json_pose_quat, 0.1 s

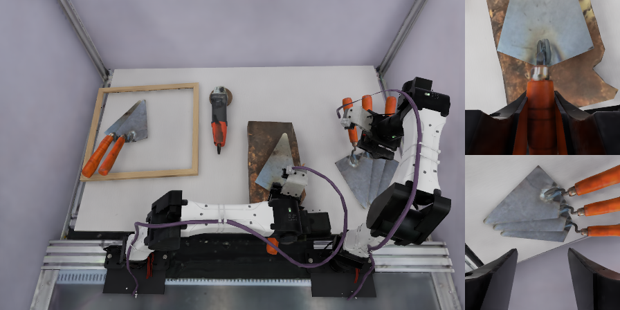R 290 -398 204, 23 21 -95, 94 -31 16, 61. L 139 -113 144, 77 -3 -63, -16 -98 -15, 27. Camera -142 -19 964, 46 4 -88, 2 -100 -3
{"right": {"position": [0.290, -0.398, 0.204], "rotation": [0.014, -0.793, -0.588, -0.157], "gripper": 0.061}, "left": {"position": [0.139, -0.113, 0.144], "rotation": [0.033, -0.898, 0.106, -0.426], "gripper": 0.027}}

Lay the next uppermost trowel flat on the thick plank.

{"right": {"position": [0.271, -0.392, 0.202], "rotation": [0.012, -0.755, -0.645, -0.119], "gripper": 0.060}, "left": {"position": [0.144, -0.116, 0.142], "rotation": [0.034, -0.900, 0.093, -0.425], "gripper": 0.000}}
